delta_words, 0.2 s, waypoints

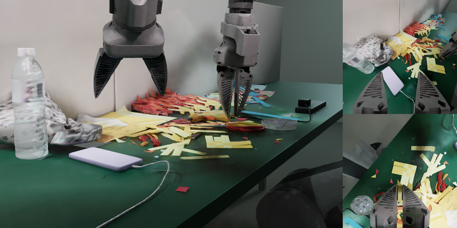R 151 167 949, -4 100 7, -99 -3 -14, 15. L -82 93 762, -12 76 63, 98 0 19, 119. Camera 239, 0 18 98, 100 0 0

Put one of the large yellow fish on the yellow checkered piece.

R right 10 down 7 near 23 tipaway 0 close 15 L right 0 tipaway 0
